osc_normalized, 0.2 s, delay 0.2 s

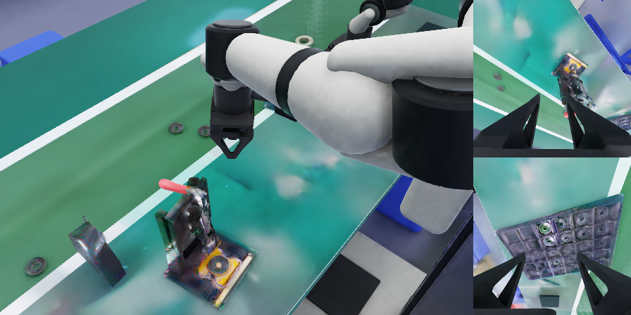R 299 -185 145, -3 0 -100, 100 -2 -3, 89. L 290 275 260, 1 2 -100, -63 78 1, 44. Camera -41 650 762, 44 -52 -73, -76 -65 0

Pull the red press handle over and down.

[0.000, 0.000, 0.000, 0.000, 0.000, 0.000, -0.98, 0.011, 0.209, 0.054, 0.015, -0.032, -0.300, 0.04]
